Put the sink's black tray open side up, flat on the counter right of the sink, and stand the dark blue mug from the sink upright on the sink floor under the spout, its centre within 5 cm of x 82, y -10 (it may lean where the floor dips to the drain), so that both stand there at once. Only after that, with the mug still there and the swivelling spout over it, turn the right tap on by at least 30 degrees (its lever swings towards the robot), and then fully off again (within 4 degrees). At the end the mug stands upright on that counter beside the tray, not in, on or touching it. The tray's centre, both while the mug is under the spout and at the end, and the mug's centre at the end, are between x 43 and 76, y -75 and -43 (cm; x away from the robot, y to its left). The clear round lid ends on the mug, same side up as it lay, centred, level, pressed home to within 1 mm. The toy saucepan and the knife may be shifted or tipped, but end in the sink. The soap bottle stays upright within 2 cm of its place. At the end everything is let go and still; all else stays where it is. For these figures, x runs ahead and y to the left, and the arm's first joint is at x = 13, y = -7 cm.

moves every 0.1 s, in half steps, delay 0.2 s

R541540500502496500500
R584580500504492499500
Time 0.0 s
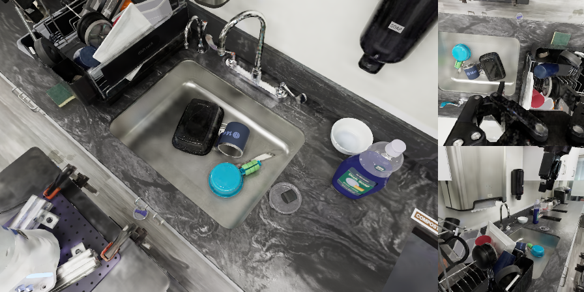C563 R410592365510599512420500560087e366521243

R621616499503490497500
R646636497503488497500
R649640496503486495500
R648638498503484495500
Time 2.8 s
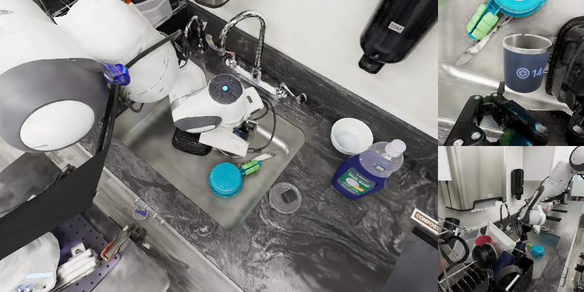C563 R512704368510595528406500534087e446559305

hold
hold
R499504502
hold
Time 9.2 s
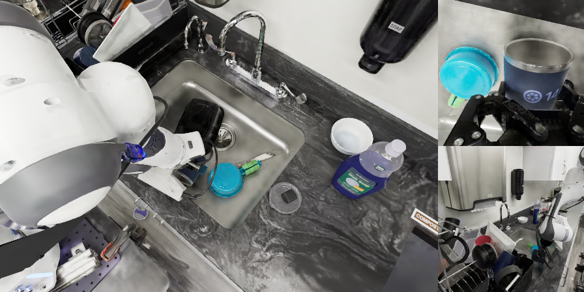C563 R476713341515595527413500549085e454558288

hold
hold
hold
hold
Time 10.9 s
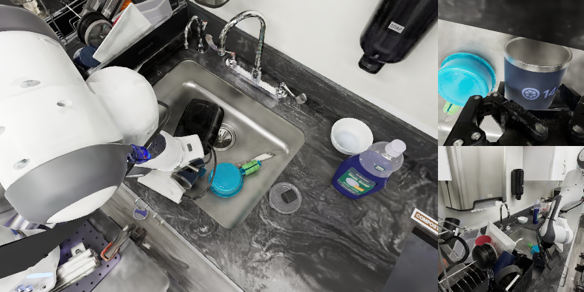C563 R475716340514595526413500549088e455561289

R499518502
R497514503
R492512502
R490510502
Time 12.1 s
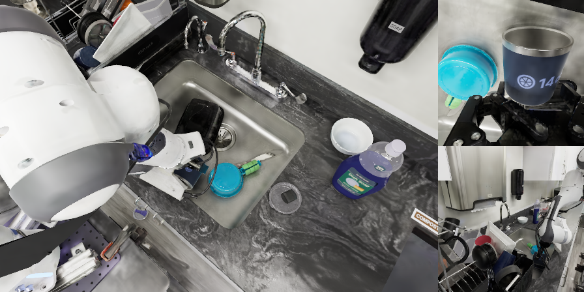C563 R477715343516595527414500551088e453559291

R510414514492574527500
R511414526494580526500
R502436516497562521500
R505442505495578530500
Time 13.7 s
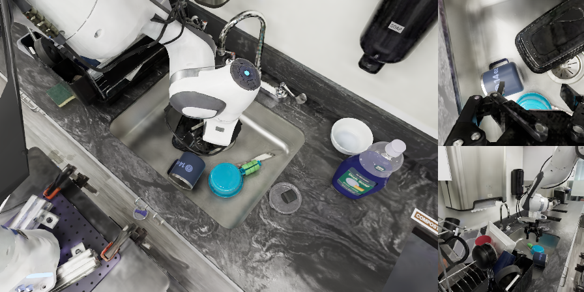C563 R488691352466593512584524548088e426549316

R536546555483596548500
R533558566483594549500
R532570579483596556500
R524586587487582555500
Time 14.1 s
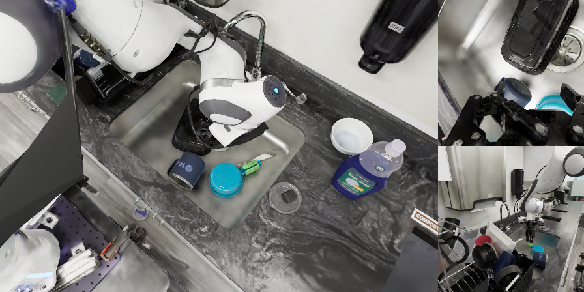C563 R493699357455587519589546498088e435563319

R520598588493566553500
R515572568500542539500
R515540552506526525500
R516506537510516514500
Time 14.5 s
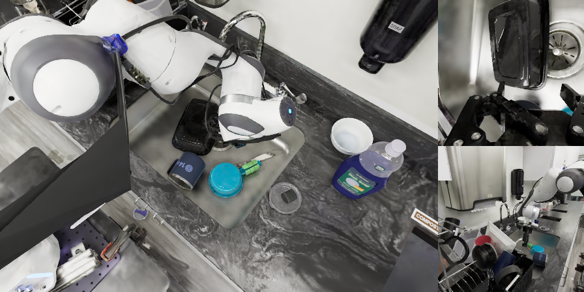C563 R494713366445579528570561463088e443578319

R513482534511512510500
R510472531513510509500
R507472527513508509500
R506480517510508508500
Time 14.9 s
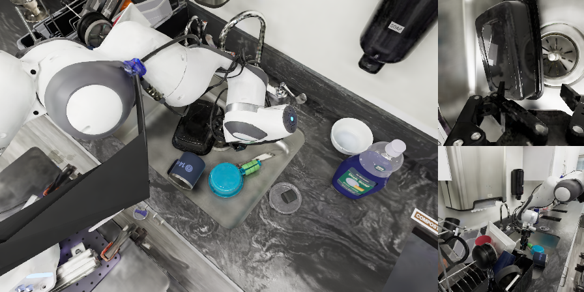C563 R495716369444578529567563460088e446586319

R502490508507506504500
R499496502
R494500501
R492500502
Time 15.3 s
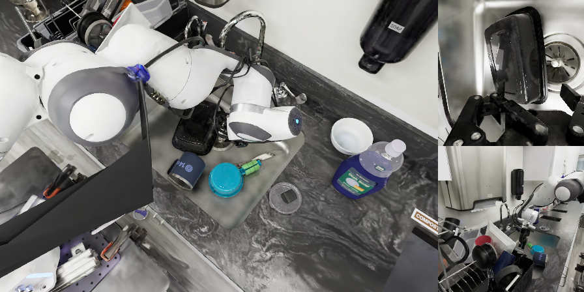C563 R497713370443574535563567461088e448586317

R494500501
R496500499
R499500496
R499500496
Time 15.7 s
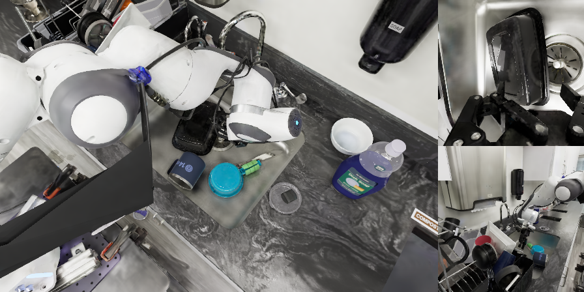C563 R496713371443574536563568461088e448586317

R499500496
R499500496
R499500496
R500500494
R500500494
R500500494
R501500496
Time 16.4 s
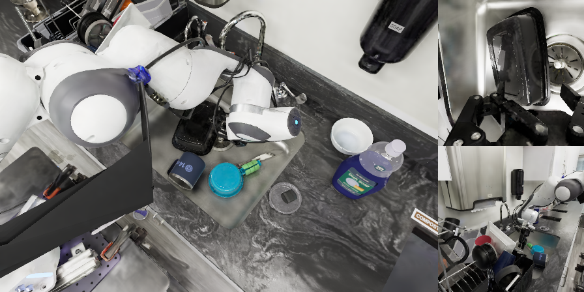C563 R496714371442574535563567461088e448586317

hold
hold
hold
hold
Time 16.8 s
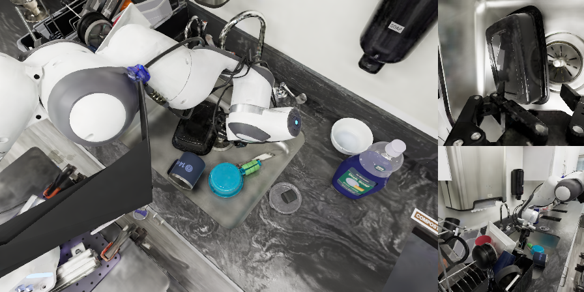C563 R496714371443574535563567461088e448586317

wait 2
R493524504507500511500
R485548508514500521500
R483562513515500525500
R487570516516500523500
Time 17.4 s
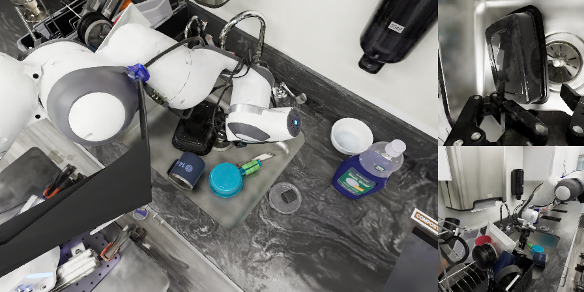C563 R494714370442573535562568461088e448588316

R494564518513500517500
R495554522511500512500
R500534523508500508500
R503518520508500506500
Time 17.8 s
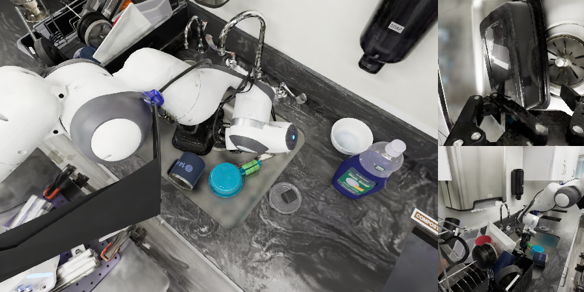C563 R491724370437568538557574464088e451596314

R496508524506500507500
R485508524506500507500
R476508529506500507500
R470510530504502507500
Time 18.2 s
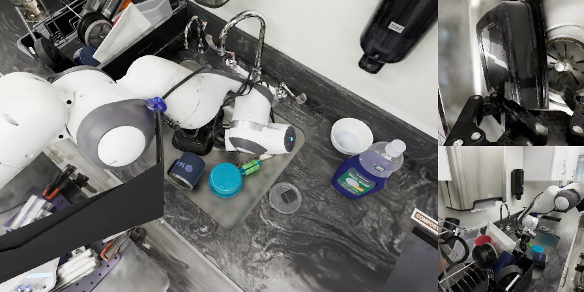C563 R490725372436567538557574465088e451599314

R466510529503502505500
R464512528
R474510521
R485506514
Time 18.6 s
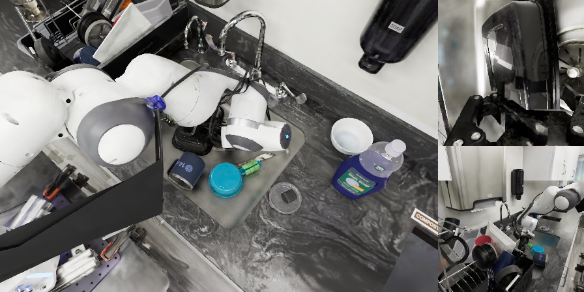C563 R486726376435565539556576466088e450599315

R494484508506502509500
R498462507510504514500
R497446505513504519500
R497432503514502523500
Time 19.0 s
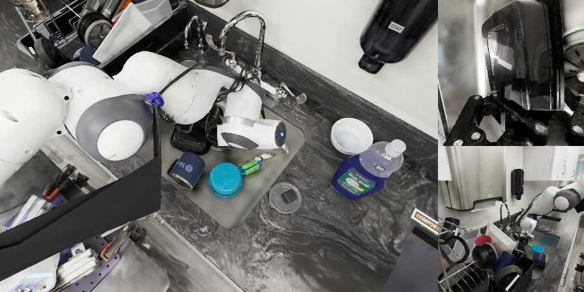C563 R484726377434565539555576467088e450598316

R493420504517502527500
R487414507518502531500
R482416509518502531500
R480418509517502529500
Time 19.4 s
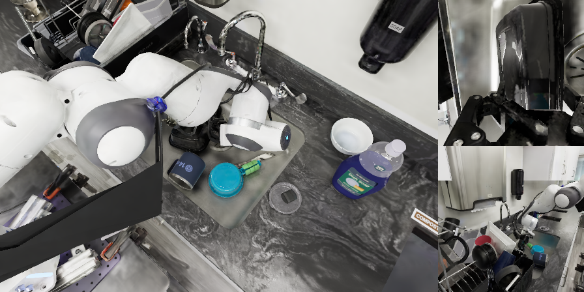C563 R483718377429557542548582471088e451597314

R477426508515502525500
R477430506512502524500
R470442505509502520486
R465452507506502515486
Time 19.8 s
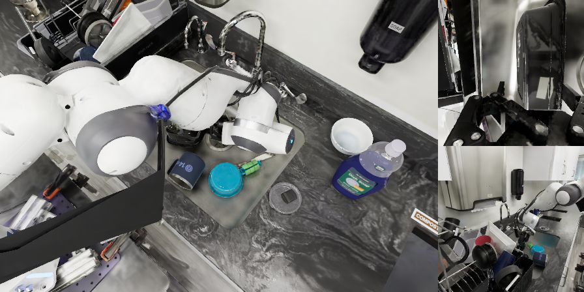C563 R480707379423544547538590478088e453594311

R459466510503502512466
R454474514502502510477
R452484516501500506465
R451494520501500504473
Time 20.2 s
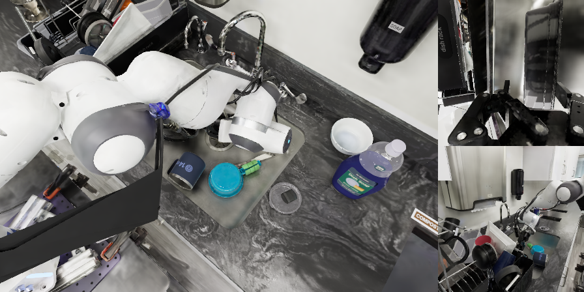C563 R475702380421539548533592480064e453591311

R467498516500502500480
R482498511500502500490
R495496503
R504496499
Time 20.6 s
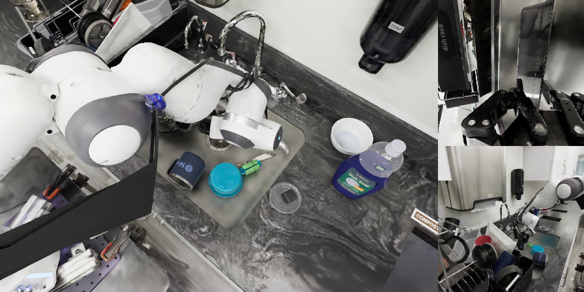C563 R468702383420538547532593480034e452588312

R506496500
R506496500
R506496500
R506498499
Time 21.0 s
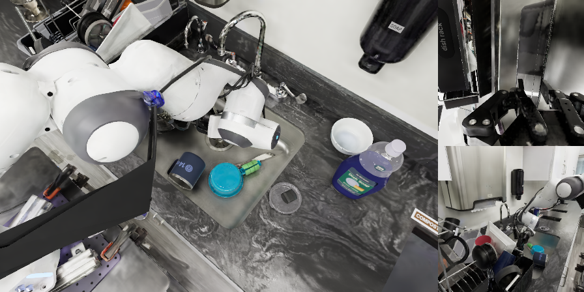C563 R468702383420538547532593480034e451587313

R504498499
hold
R499498502500500500465
R497498503500500500465
